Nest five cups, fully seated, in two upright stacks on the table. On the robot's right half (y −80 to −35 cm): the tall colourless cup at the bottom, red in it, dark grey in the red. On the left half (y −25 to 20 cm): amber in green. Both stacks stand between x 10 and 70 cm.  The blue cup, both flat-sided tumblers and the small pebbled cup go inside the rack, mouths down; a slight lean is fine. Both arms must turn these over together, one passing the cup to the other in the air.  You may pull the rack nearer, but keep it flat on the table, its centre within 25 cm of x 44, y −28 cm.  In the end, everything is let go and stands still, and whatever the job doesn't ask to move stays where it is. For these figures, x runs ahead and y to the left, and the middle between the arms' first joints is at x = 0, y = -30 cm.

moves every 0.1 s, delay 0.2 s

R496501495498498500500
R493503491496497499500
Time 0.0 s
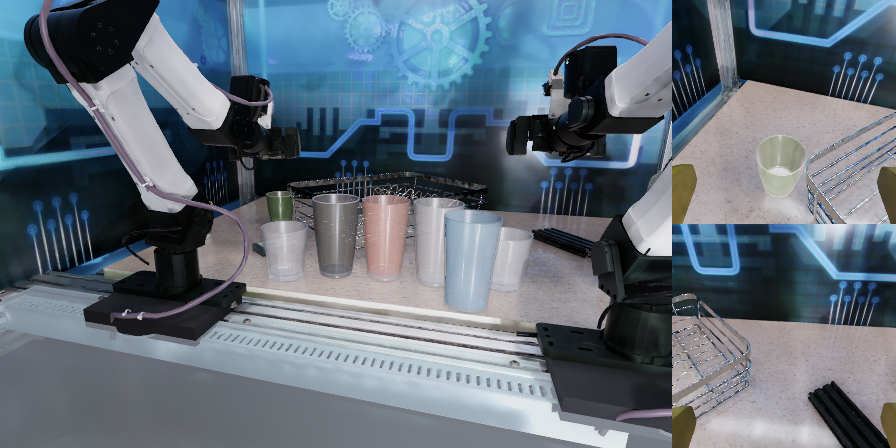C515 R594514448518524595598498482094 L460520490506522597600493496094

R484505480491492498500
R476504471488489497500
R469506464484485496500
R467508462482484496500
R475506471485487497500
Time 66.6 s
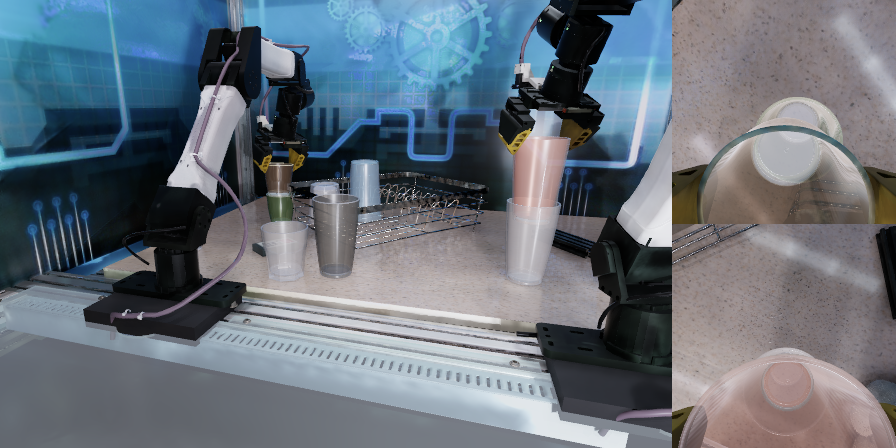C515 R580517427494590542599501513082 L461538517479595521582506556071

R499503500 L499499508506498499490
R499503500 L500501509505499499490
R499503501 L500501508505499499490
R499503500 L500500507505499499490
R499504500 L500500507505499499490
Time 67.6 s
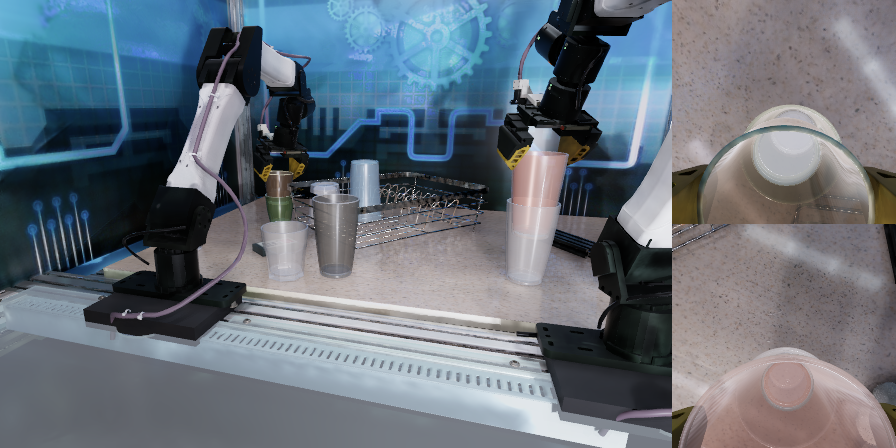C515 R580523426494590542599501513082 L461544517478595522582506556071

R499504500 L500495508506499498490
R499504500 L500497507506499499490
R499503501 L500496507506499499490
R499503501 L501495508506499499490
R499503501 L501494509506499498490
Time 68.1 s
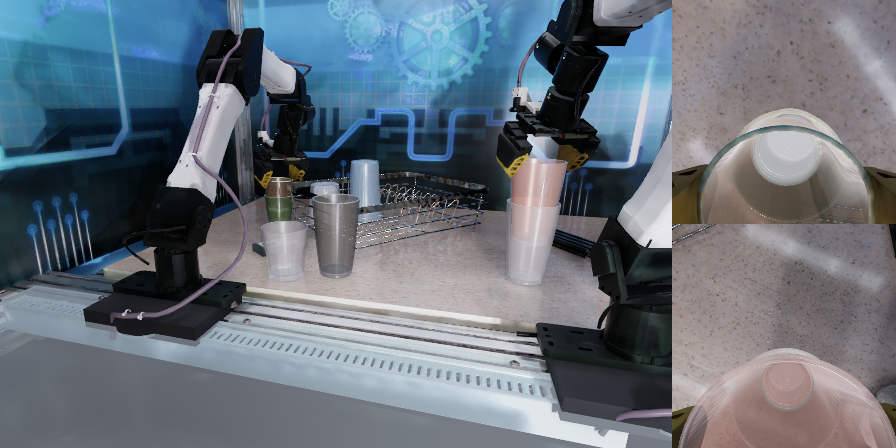C515 R580526426494590542599501513082 L461548517477595522582507556071

R499504500 L501494509506499498490
R499504500 L500496508506499499490
R500504501 L500498508506499499490
R500500500500500500490 L500500500500500500490
R500500500 L500500500
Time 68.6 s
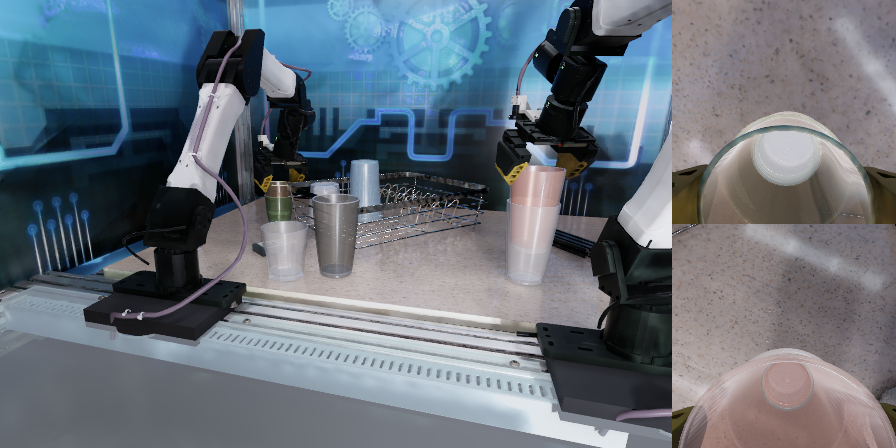C515 R579529426494591542599501513082 L461550517478595523582506556071

hold
L501499502
R500498500500500500514 L501499502501500500522
R500498500500500500513 L501499502501500500522
R500498500500500500512 L501499502501500500520
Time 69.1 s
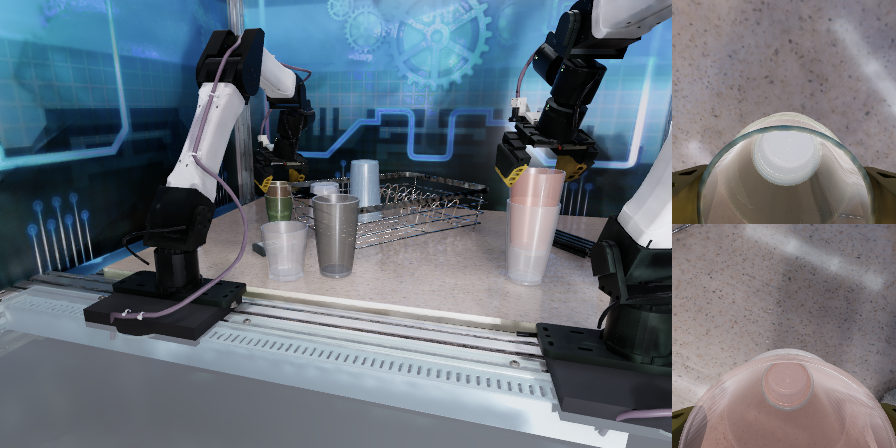C515 R579530426494591542599501513082 L461550517478595523582506556072

hold
R500492500 L500493502
R500486500 L500487502
R500477500 L500479501
R500472497 L499473500
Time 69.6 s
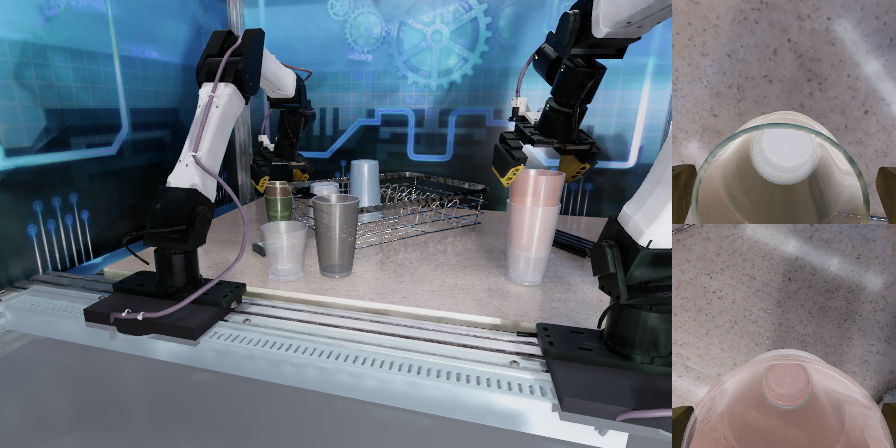C515 R579529427494590543599501513093 L462549518478595523583505556092

R499466493496500500500 L498465497
R498463490494500500500 L497457495
R483473488493500500500 L491464485498501501500
R469486486493500500500 L485476475496503502500
R460497484492501500500 L480488466494503502500
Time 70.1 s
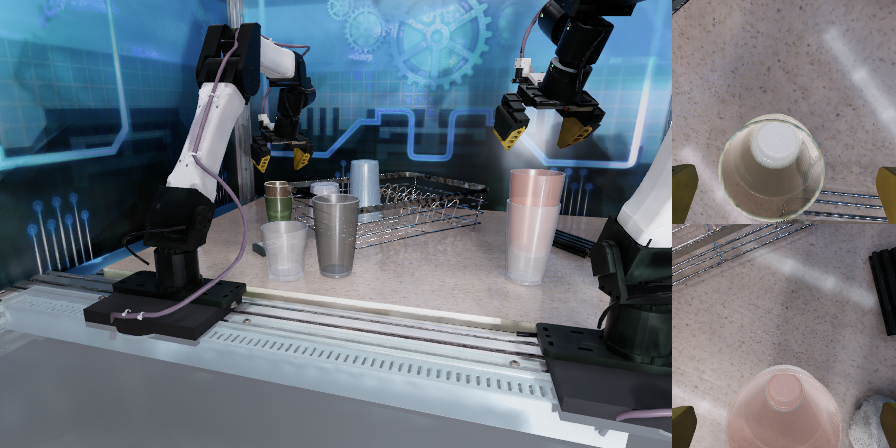C515 R579511430493586550599500514093 L463533520480593530583500556092

R461506487492504499500 L478487466497505501500
R465509492495507498500 L479487469501506500500
R465512494496508498500 L477490472504506499500
R477510496497509498500 L484493485505505499500
R477512499498509498500 L485496488506506498500
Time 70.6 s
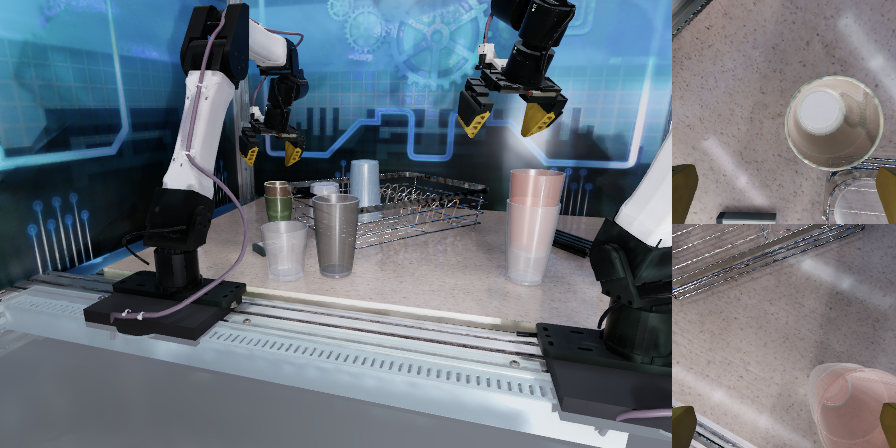C515 R561510427488588546598502521093 L456532506477595522585508553092

R474513501500509497500 L485500486507507498500
R464515501501507497500 L480503478506507498500
R473513503501507498500 L485498486507506497500
R475514504502508498500 L485497488508507497500
R472514505502508498500 L485501484508508496500
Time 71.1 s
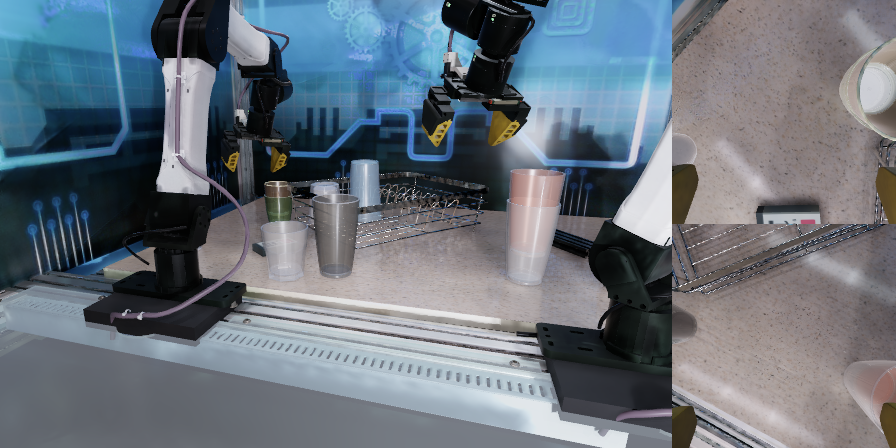C515 R547513424489589544598502520093 L449534495477594524587509548092

R464516503502507497500 L481506475506509497500
R471514503502506497500 L486502483506507496500
R472511505503507498500 L487501485507508496500
R469506507505507499500 L487505484507509496500
R461508506505506499500 L483509475506510497500
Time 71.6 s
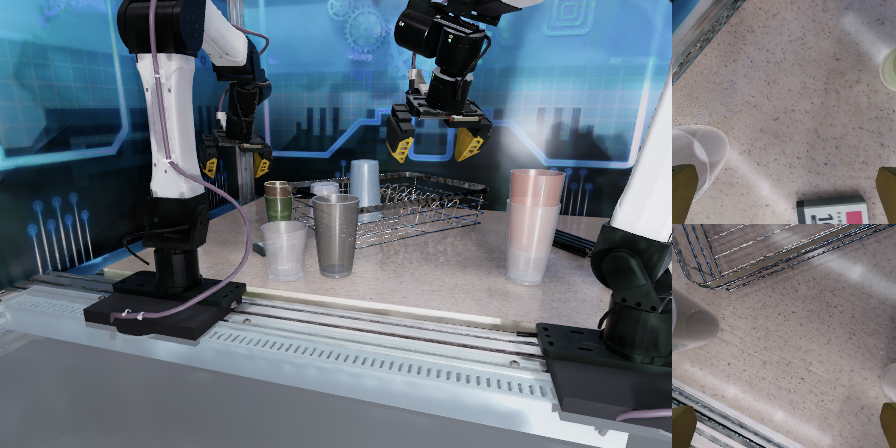C515 R533520424491590543598501517093 L440536485479593530590506543092

R468507506505506499500 L488504483506508497500
R470508505505506499500 L489503485507509497500
R468507506505506499500 L487506484507510497500
R460508505505506499500 L483510475506510497500
R468508505504505499500 L488506483506509497500
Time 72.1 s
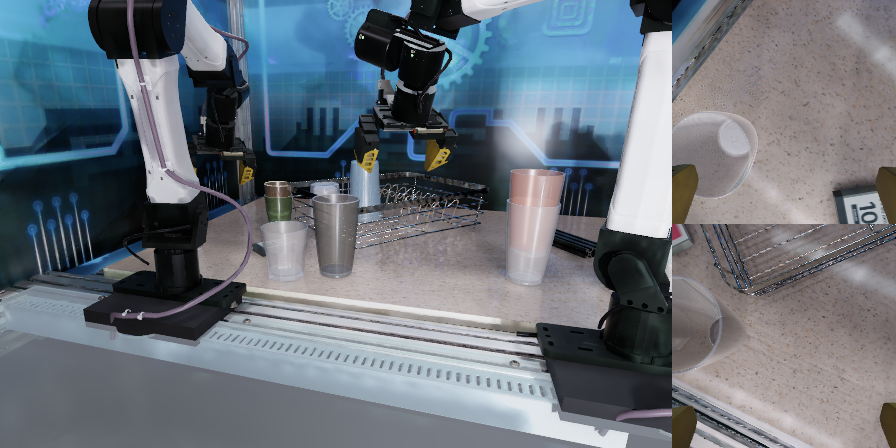C515 R519523424492589545599501516093 L432540473481592533592505538092

R473509504504505498500 L492504488507510497500
R478507504505505498500 L494505491507510497500
R477506504505505498500 L493507489506509497500
R479508503504504498500 L495504492506509497500
R483507503504504497500 L497503496506509497500
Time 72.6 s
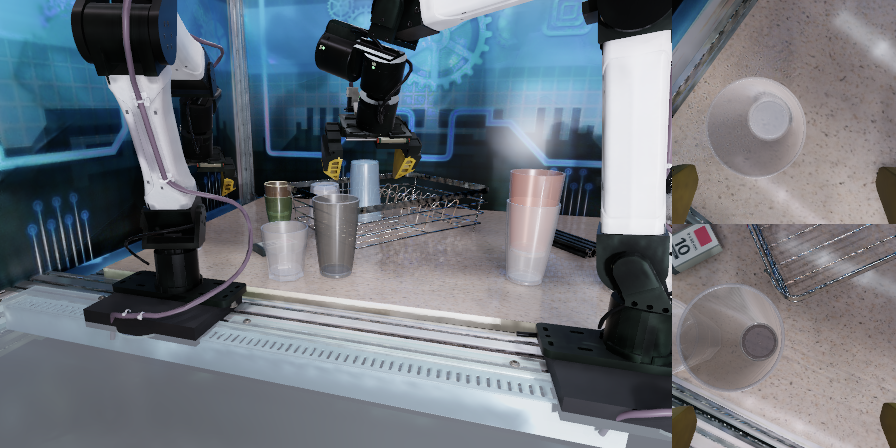C515 R507527424491588546599502515093 L425543463483592536594504534092

R488505504504504497500 L499502499505508497500
R490504503504504497500 L500502500505507498500
R492505503504504497500 L501502501505507498500
R492506502503503497500 L501502500505506498500
R491506502503503497500 L500502501506505497500
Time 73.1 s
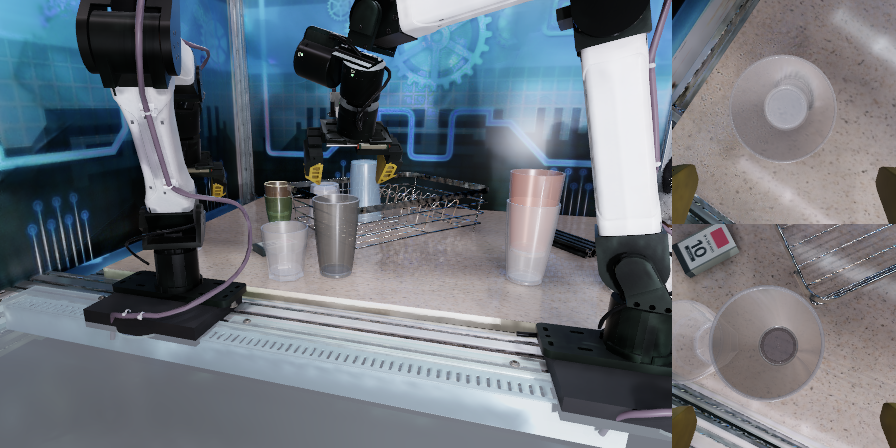C515 R501528424491588547599502514093 L422544459485592537595504529092

R491506502503503497500 L500501501506505497500
R492505502504503497500 L501501502506505497500
R496504502503503496500 L502500505505505498500
R498504503503503496500 L504500507505505498500
R500503503503503496500 L504500507505504498500
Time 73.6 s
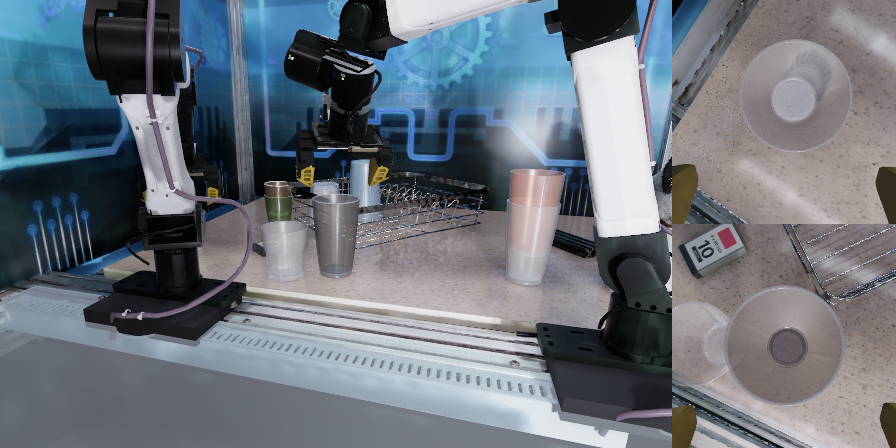C515 R498529424491588547599503514093 L421545457486591538596503528092

R501504502503503496500 L504500507505503497500
R502505501503502495500 L504500507505503497500
R502505501503502495500 L503499507505502498500
R502504501502502496500 L502498505504502499500
R502503501501502497500 L501498504
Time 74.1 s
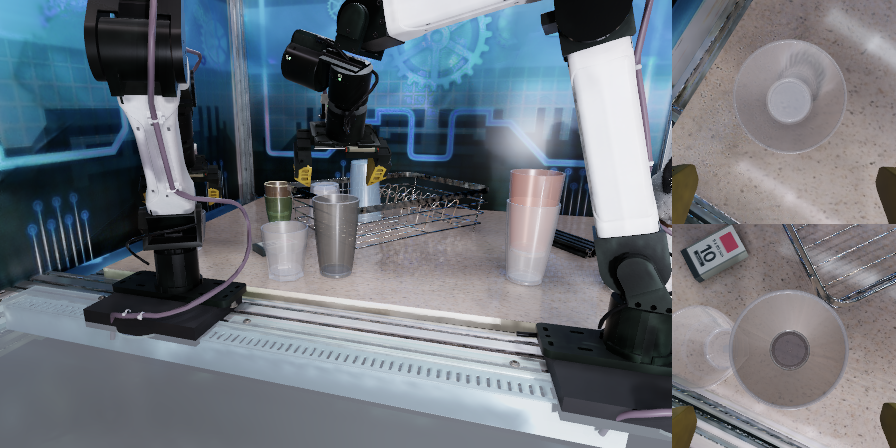C515 R497529425492587549599502513093 L422545458488591540597501526092

R503501500 L500499502
R503500499
R503501498
R502501498
R502501498
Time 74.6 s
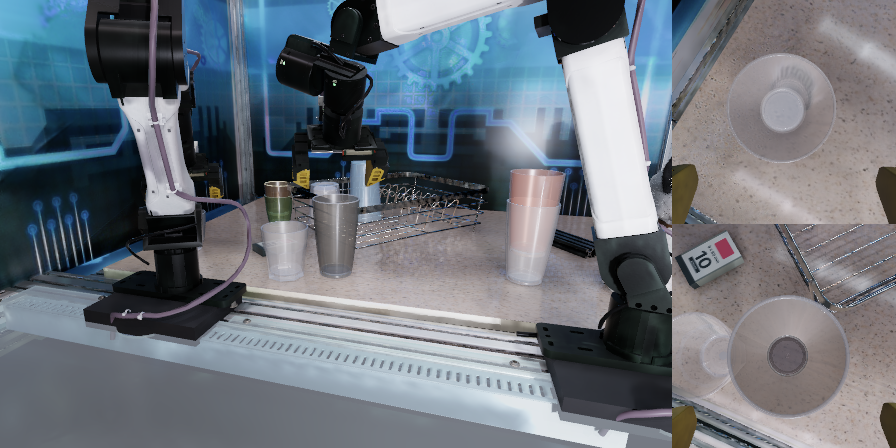C515 R497530426494586551599500511093 L422545459489589543597500524092

hold
hold
hold
hold
hold
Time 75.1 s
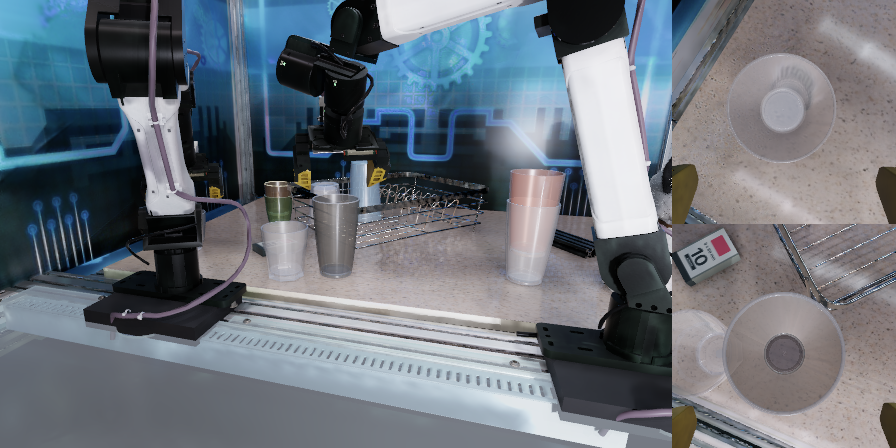C515 R498530425495586550599499511093 L422545459489589543597500524092

R499506501
R499512502
R498520505
R498528508
R497532515
R496532520
R495526525
R496522527
R496517523500498502500
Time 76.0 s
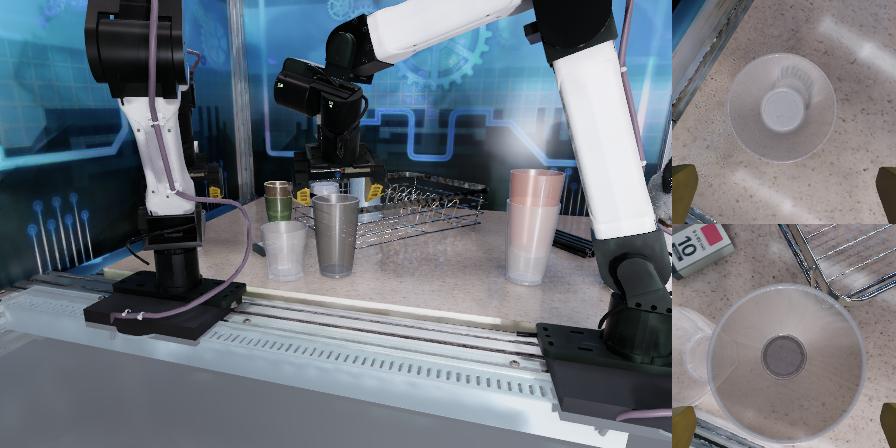C515 R497538428497587550599497510093 L422545459489589543597500524092

R495513519500497502500
R494509512500497503500
R495506509500498503500
R495504507500498503500
R496504506499498503500
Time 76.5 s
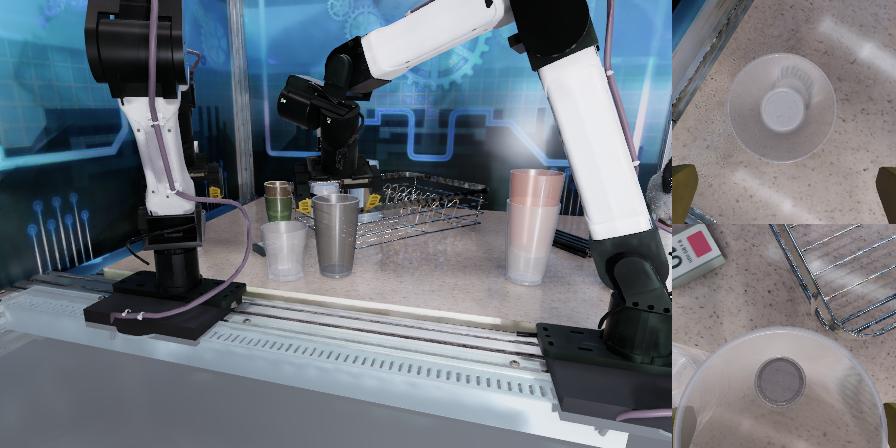C515 R497542433498587550599496511093 L422545459489589543597500524092

R497504506499499503500
R497504506
R498504505
R498504502
R499504500500499500460
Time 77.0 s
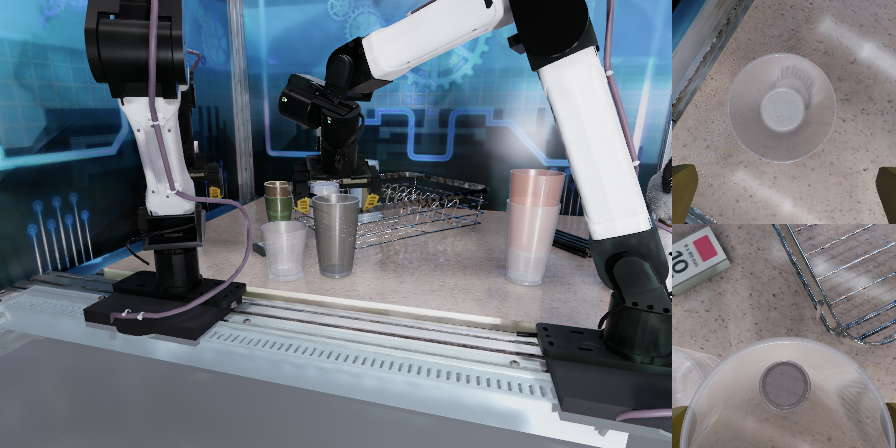C515 R497542435496587550599499511093 L422545459489589543597500524092

R500503499500499499460
R502503499500500499460
R502503498500500499460
R502503498500500499460
R502503499
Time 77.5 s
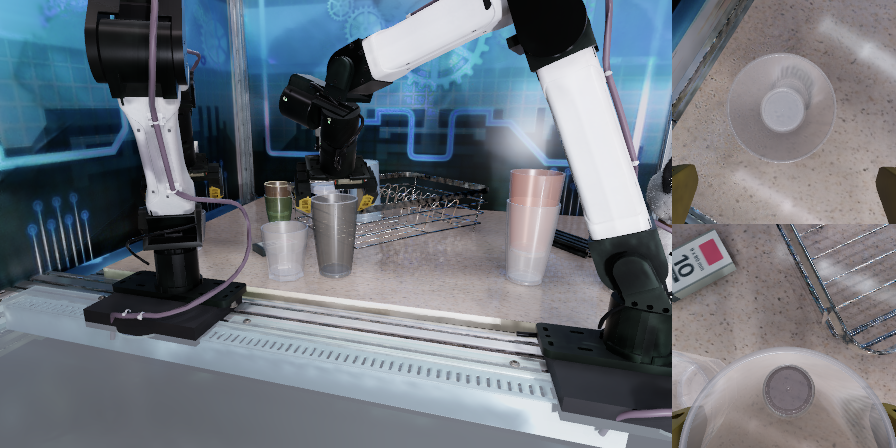C515 R496542435494586550599500512082 L422545459489589543597500524092

R502503498
R502496498
R503489498
R504474497
R505460496
R514442490499500500490
R523432485
R541431481
R538440484
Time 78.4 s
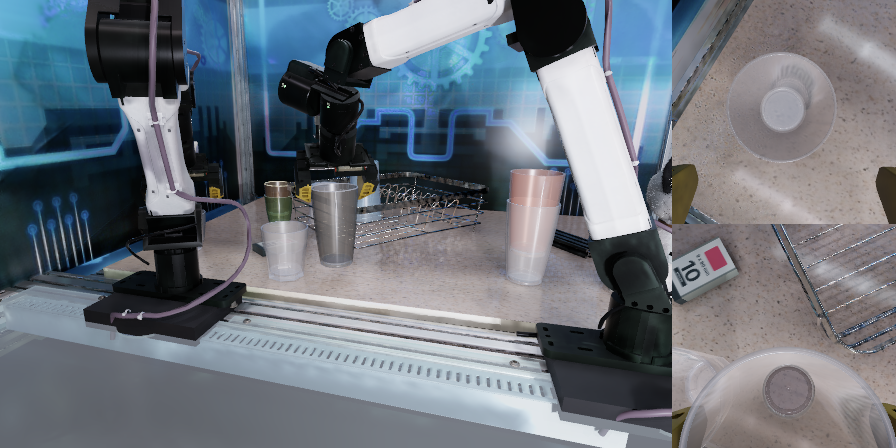C515 R496536435495587549599499513082 L422545459489590543597500524092

R544437487
R550441490
R559442489
R567440490
R570443489
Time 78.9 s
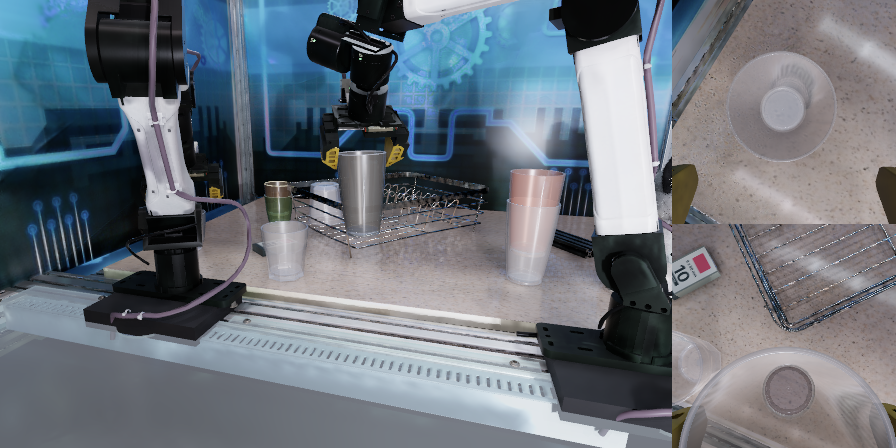C515 R511519431495588548599499512082 L422545459489590543597500524092

R563452488
R555460487500497498490
R547464487500496499490
R545463487500496500490
R546458488502496502490
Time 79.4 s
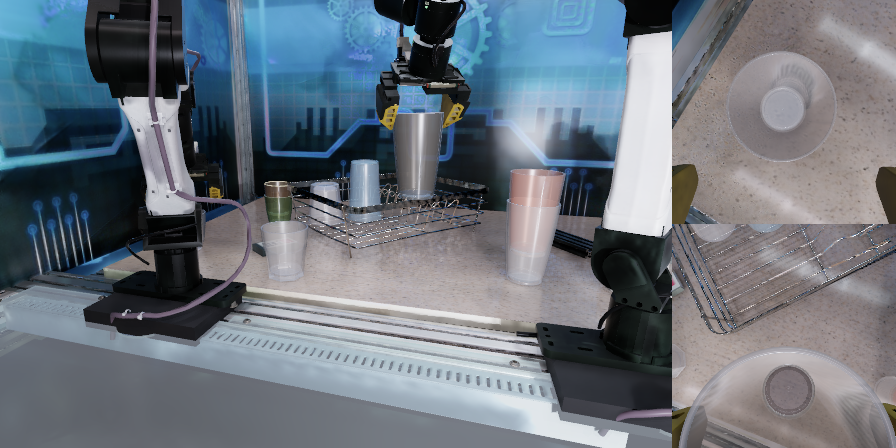C515 R532506432497588548600498510082 L422545459489590543597500524092

R546455488503496503490
R546456486504496502490
R545459485504496502490
R543463484503496502490
R544467484503496502490
